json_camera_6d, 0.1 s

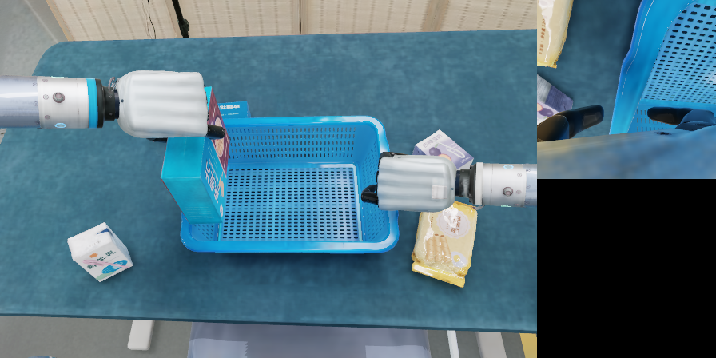R 198 10 697, -2 10 99, -99 13 -3, 40, tips -7 95 118, -21 128 140, -24 80 87, -36 83 68, -53 81 63. L -113 -62 605, 8 33 94, 100 -5 -7, 47, tips 3 90 122, 19 131 142, 23 75 89, 35 81 71, 51 82 61. Camera 712, -7 -54 -84
{"right": {"position": [0.198, 0.010, 0.697], "rotation": [0.130, 0.987, -0.094, -0.991, 0.128, -0.034], "gripper": 0.040, "thumb": [-0.007, 0.095, 0.118], "index": [-0.021, 0.128, 0.140], "middle": [-0.024, 0.080, 0.087], "ring": [-0.036, 0.083, 0.068], "little": [-0.053, 0.081, 0.063]}, "left": {"position": [-0.113, -0.062, 0.605], "rotation": [-0.026, -0.941, 0.337, 0.996, -0.052, -0.067], "gripper": 0.047, "thumb": [0.003, 0.090, 0.122], "index": [0.019, 0.131, 0.142], "middle": [0.023, 0.075, 0.089], "ring": [0.035, 0.081, 0.071], "little": [0.051, 0.082, 0.061]}}

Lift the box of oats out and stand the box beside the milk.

{"right": {"position": [0.207, -0.008, 0.683], "rotation": [0.070, 0.992, -0.106, -0.998, 0.068, -0.020], "gripper": 0.046, "thumb": [-0.007, 0.095, 0.118], "index": [-0.021, 0.128, 0.140], "middle": [-0.024, 0.080, 0.087], "ring": [-0.036, 0.083, 0.068], "little": [-0.053, 0.081, 0.063]}, "left": {"position": [-0.145, -0.054, 0.598], "rotation": [-0.060, -0.937, 0.343, 0.998, -0.067, -0.006], "gripper": 0.000, "thumb": [0.003, 0.090, 0.122], "index": [0.019, 0.131, 0.142], "middle": [0.023, 0.075, 0.089], "ring": [0.035, 0.081, 0.071], "little": [0.051, 0.082, 0.061]}}
